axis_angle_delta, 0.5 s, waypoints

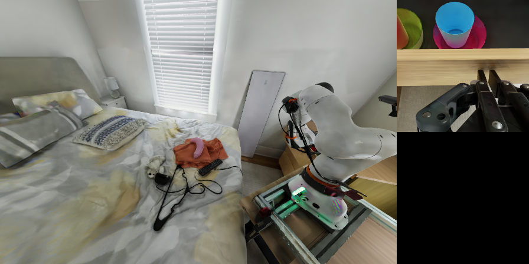R 195 -573 -29, -39 -44 -81, -76 65 1, 13. Camera -56 649 693, 75 -36 -56, -41 -91 3

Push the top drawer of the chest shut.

position: -5.6 -7.4 -0.3; rotation: -0.67 -0.24 0.71 1.7; gripper: 1.4
